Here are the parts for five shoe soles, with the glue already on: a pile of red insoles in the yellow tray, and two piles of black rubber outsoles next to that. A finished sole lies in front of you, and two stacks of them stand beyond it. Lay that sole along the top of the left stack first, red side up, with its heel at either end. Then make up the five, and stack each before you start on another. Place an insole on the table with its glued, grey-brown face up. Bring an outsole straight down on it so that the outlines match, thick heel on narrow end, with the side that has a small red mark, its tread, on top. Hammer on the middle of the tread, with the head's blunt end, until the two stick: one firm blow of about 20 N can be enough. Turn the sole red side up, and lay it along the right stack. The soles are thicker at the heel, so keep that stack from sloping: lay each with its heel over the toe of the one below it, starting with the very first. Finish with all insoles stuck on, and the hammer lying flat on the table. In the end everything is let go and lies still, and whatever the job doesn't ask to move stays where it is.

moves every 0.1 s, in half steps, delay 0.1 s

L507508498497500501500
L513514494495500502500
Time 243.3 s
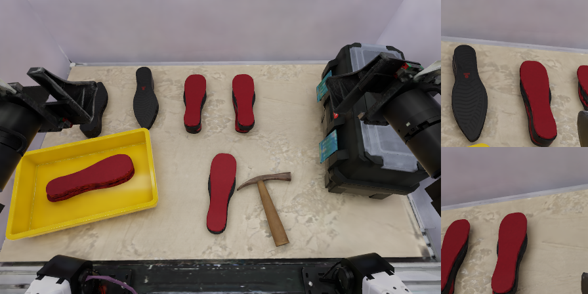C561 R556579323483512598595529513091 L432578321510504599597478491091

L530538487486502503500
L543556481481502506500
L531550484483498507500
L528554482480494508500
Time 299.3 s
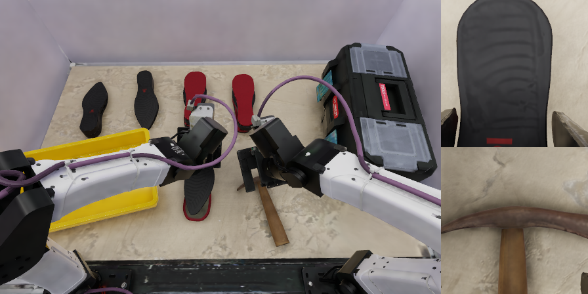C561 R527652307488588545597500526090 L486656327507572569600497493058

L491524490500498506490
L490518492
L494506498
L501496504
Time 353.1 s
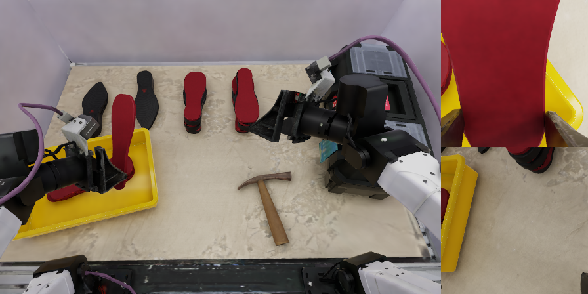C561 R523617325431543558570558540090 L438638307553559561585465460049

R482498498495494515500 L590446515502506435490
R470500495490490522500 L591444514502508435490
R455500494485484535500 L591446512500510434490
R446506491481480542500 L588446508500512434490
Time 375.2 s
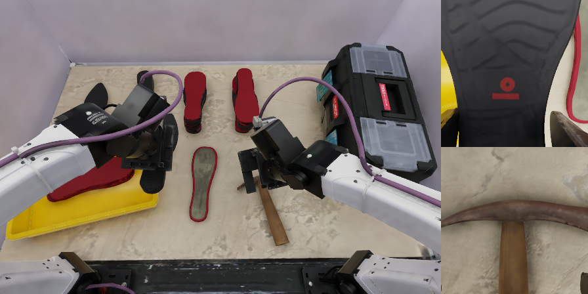C561 R528652307488589545597500525089 L462637308503591542600500494056

L546540491508494501490
L558554487508494501490
L547550487506496502490
L546556489506494502490
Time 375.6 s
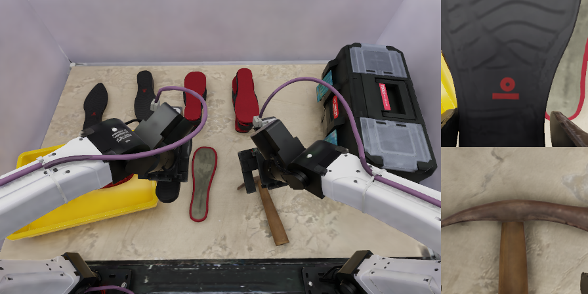C561 R528652307488589545597500525090 L471642304504590543600499492056

L543554494506494502490
L546556495508494503490
L541554493506496502490
L529548498506496502490
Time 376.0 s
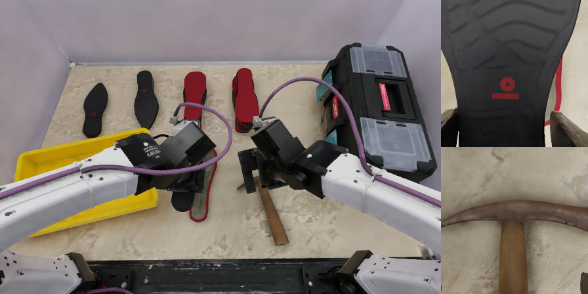C561 R528652307488589545597500525090 L478649301504590543600500492056

L518540502506494500490
L514538503506494502490
L510536502506496502490
L508534501505496504490
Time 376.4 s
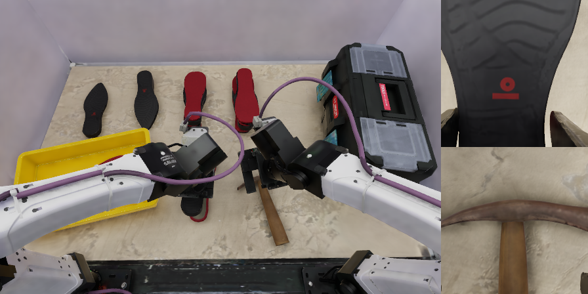C561 R528652307488589545597500525090 L482653300505590544600498492056

L504530501505496504490
L501530503505496504490
L499530504505498504490
L495532502504498506490
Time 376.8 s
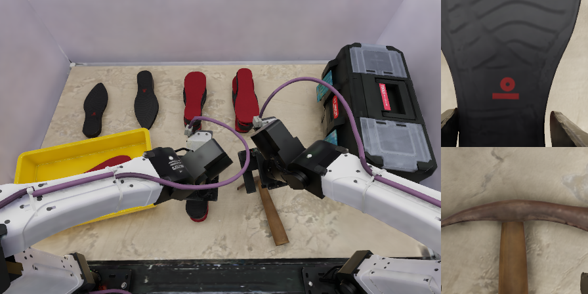C561 R528652307488589545597500525090 L484656300506589544600497493056

L492528504504498506490
L492524505504498506490
L490518505504498506490
L490516505504496506490
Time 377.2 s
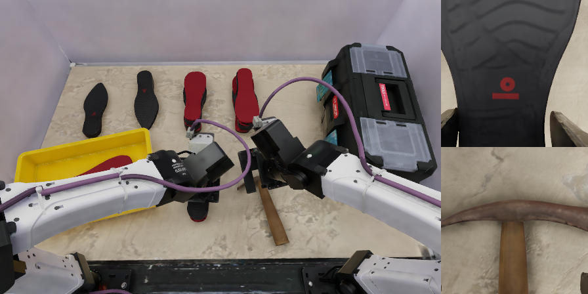C561 R528652307488589545597500525090 L485657300506589544600497492056

L488516504504496506490
L488516504504498506490
L489514502504498506490
L492508504
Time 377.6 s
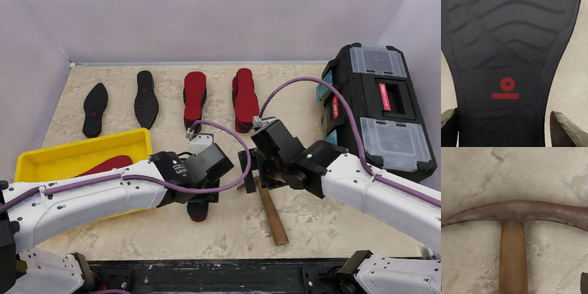C561 R528652307488589545597500525090 L484659300504589545600499493056

L497502503
hold
hold
hold
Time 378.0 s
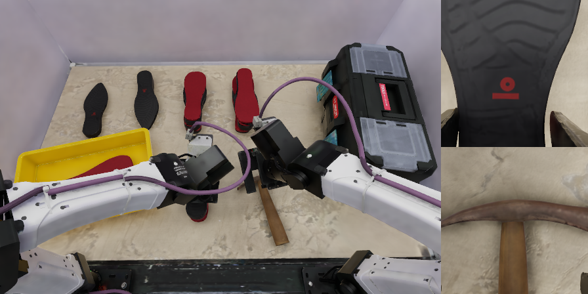C561 R528652307488589545597500525090 L484659301503588547600500494056

hold
hold
R500508500500500500475 L499504497
R500516500500500500475 L499508497
R501540503500500500481 L501516498
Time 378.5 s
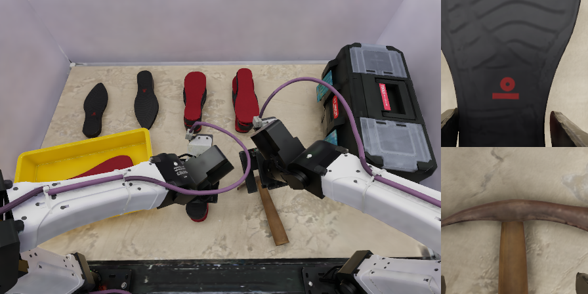C561 R528653306489589544597500525066 L483660300502588547600501494056

R497554508 L503520499
R493548512 L504520501
R489538517507500505500 L504520501
R484526522510500508500 L506516502
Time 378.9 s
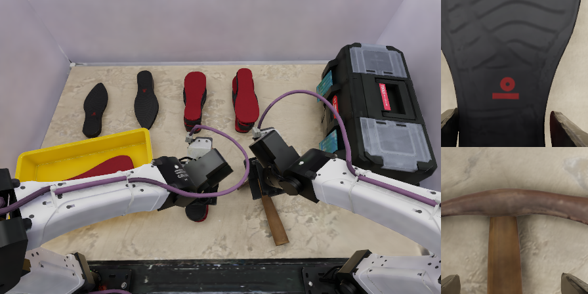C561 R530662304492591541597498525065 L483662300502589546600501494056

R486522522510500508500 L506514502
R487522519509500505500 L506512502
R489516519509500505500 L504512501
R489512519509500505500 L502510501
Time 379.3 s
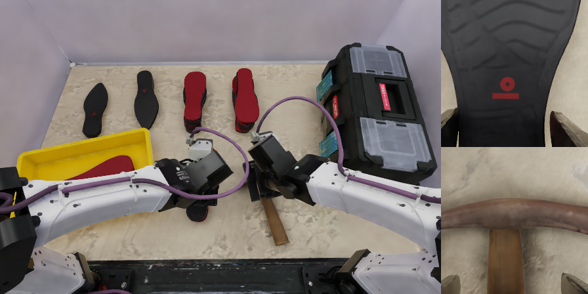C561 R529667305491590542597498525065 L483664300503588547600500494056

R489510517509500505500 L502510501
R490512516507500505500 L500510500
R491512514507500505500 L500510500
R491508514505500504500 L500508500
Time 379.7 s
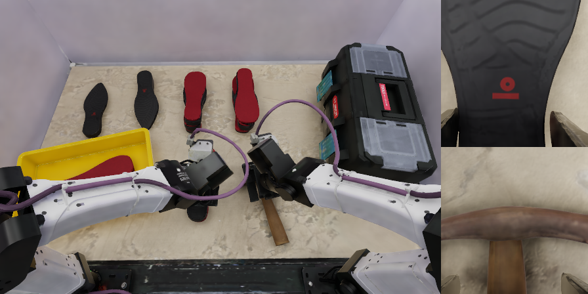C561 R529669305491590543597498525065 L483665300503588547600500494056

R491502514505500504500 L500506500
R491496514507500505500
R491494514507500505500
R491494514507500505500
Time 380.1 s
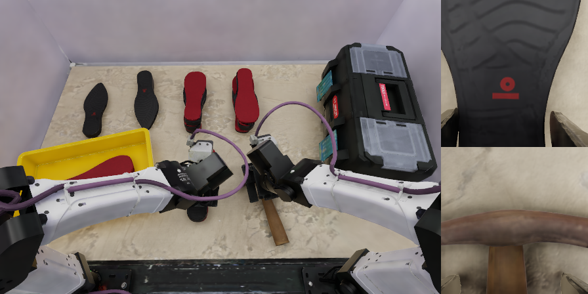C561 R529670305491590543597498525065 L483666300503588547600500494056

R493494512505500504500
R494494511
R495496507
R499496504
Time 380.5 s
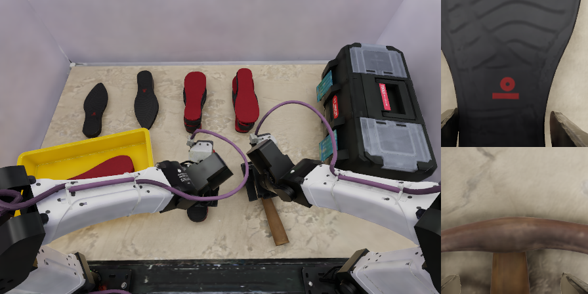C561 R528670307490589545597499525065 L483666300503588547600500494056

hold
hold
hold
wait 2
R500498500500498500460 L500500500498500499535
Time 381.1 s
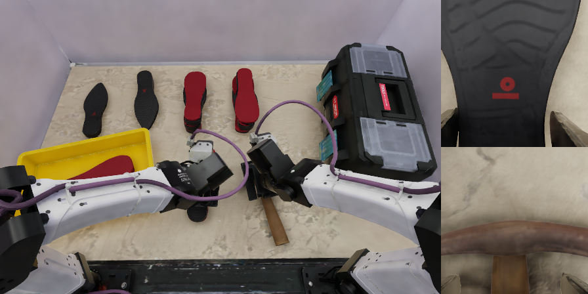C561 R528670307489589545597499524065 L484666300503588547600500494056

R500498500500498500460 L501500498498500499535
R498498499500500500460 L500500500498500499533
R498498499500500500473
R498498499500500500477
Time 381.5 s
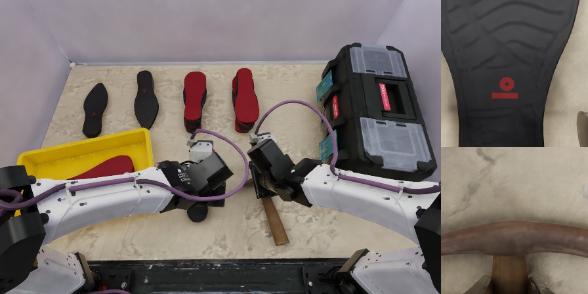C561 R528670307489589545597499525023 L484666300503588547600500494090

R498498499500500500478
R498498499500500500478
L501496496
L501490496
L501478496
L501464498
R500496500 L503442499
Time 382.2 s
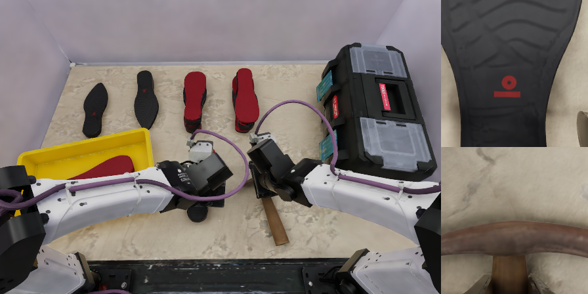C561 R528670307489589545597499525023 L483666300501589546600502494090

R500492500 L506424502
R500480500 L501412503505506493500
R500468500 L493408502507510492500
R499452502499500502490 L478412503513518488500
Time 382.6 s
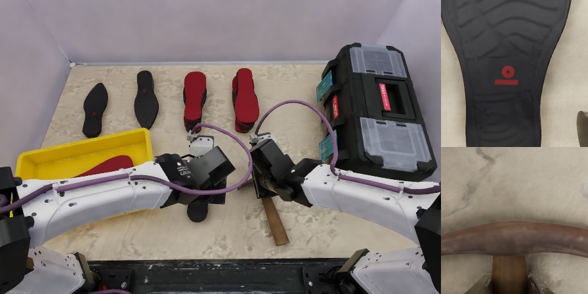C561 R529670306490589544597498525023 L483658300503588546600501493090

R490436509502500507490 L469418504517528487500
R472426518504500518490 L457426508523536483500
R458420523502498529490 L446440508527542484500
R443424522498498540490 L451444512530548481500
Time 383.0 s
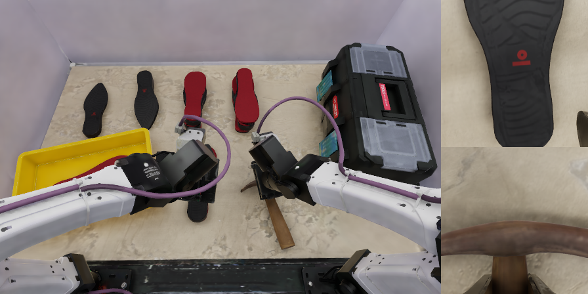C561 R529664305489591541597500525023 L477649300515584552598495481090

R436430519493496549490 L459442515533552480500
R424432515490494556490 L466438518533554478500
R417430513488494564490 L469438516536556477500
R410426514488492568490 L470438513536558477500
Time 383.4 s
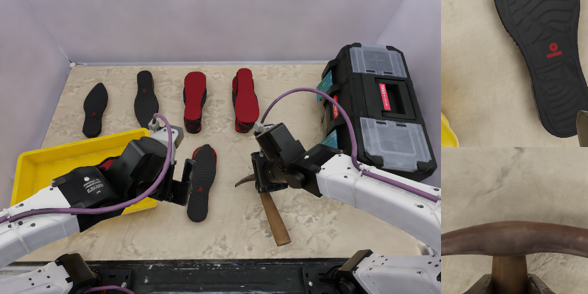C561 R524659305474590534595518524023 L467642302533575558592489462090

R405418517489492571490 L471440509538560477500
R400414519491492573490 L475438506538562477500
R394408523494492576490 L477438505540564478500
R391406526492492580490 L478438501540566478500
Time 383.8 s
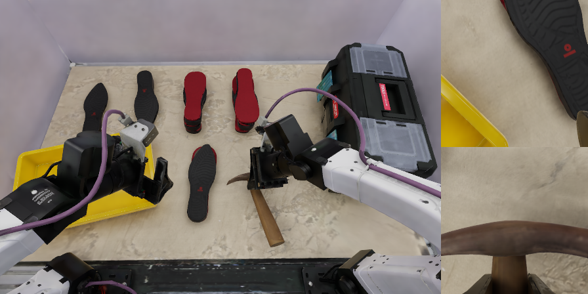C561 R517655304454585525588542520023 L458636305550563560583487445090

R391404526492490580490 L480438497540568478500
R392406527492490582490 L482436491540570476500
R394404523492488582490 L483436488540572476500
R395402520492488582490 L485432484540572476500
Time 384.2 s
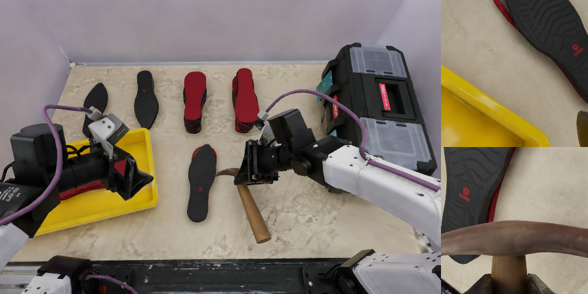C561 R507649305433572520574565515023 L449630307567550556569488429090

R399400515492486582490 L485424484543572475500
R406404508490484581490 L489424483543566475500
R412408502488484581490 L493428478541560474500
R431418496493484566490 L508444473532546477500
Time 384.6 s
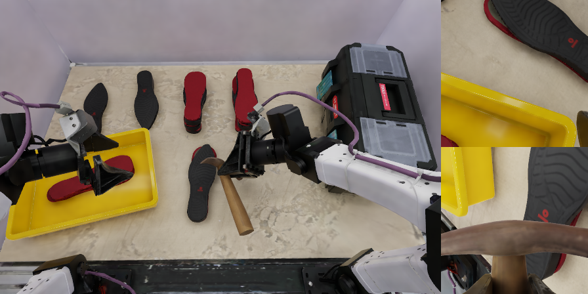C561 R497643308416552516554584508023 L442624309582538543549494413090

R438416495497482563490 L515454471525534479500
R445412493500482559490 L518458473519524481500
R444414490502480558490 L513458481516518485500
R454426486504480548490 L510460491514512486500
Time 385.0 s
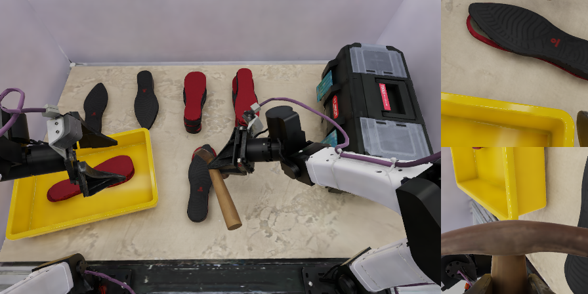C561 R491639310408536515537593501023 L442622307588532534537498407090

R460428481505480544490 L510464491511508487500
R466428481507480541490 L512466491509506486500
R469432480507482539490 L510466495507504486500
R470438478508482537490 L510466497507502486500
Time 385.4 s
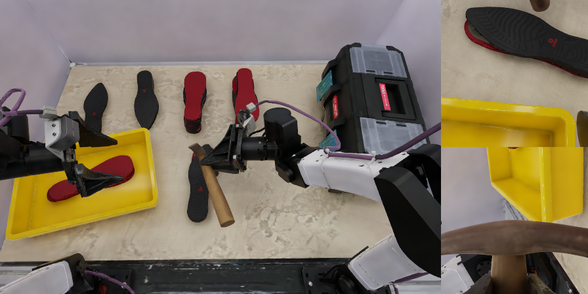C561 R487636311404526514526597498023 L443621306589531532534501406090

R477442477509482533490 L507470498507502488500
R478444477510482531490 L507480498503502491500
R480444478510482531490 L505486498502500494500
R484448479511484527490 L503494499
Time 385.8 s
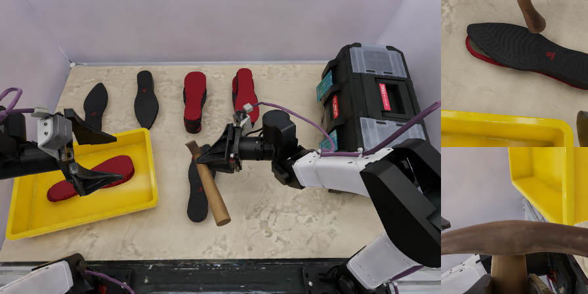C561 R485634311403519513519598496023 L443618306591526532533502406090

R487454478513484524490
R491456478514484520490
R491458478515484518490
R493462478515484516490
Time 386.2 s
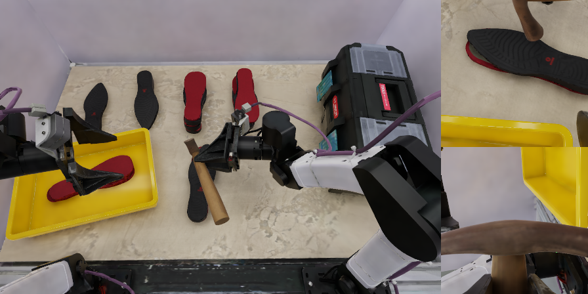C561 R484632311402516512515599496023 L444617306591525532533501406090

R493464478514486516490
R492466480514486514490 L501504498
R494468487514490514490 L500506500
R498476495513494511490 L500506500
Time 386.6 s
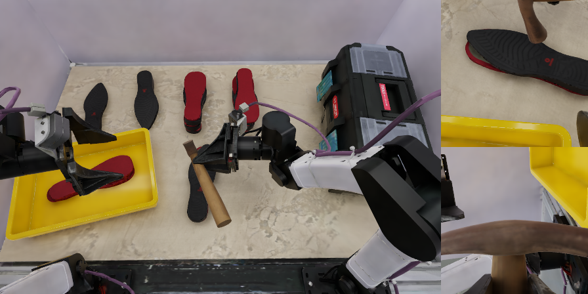C561 R483630308401512506512599498023 L444617306591525533534502406090

R499482502510500508490 L501508498
R500488506507502505490 L501508498
R500494506504504501490 L501508498
R500498506 L501504498
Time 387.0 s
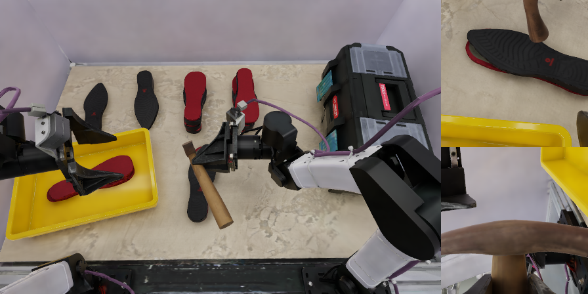C561 R483628307400508505508600502023 L444617306591525533534501406090

R500500506
R501500504
R501500504
R501500504
hold
